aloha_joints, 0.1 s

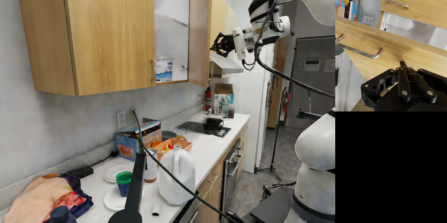R joints -1 -32 -16 -128 68 147 -9, 555 -113 691, 92 34 -22, 9 36 93, 0. Camera -110 639 586, 79 -57 -23, -58 -81 0
[-0.010, -0.563, -0.277, -2.225, 1.181, 2.559, -0.159, 0.00]

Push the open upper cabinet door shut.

[0.046, -0.500, -0.232, -2.212, 1.287, 2.644, -0.177, 0.00]
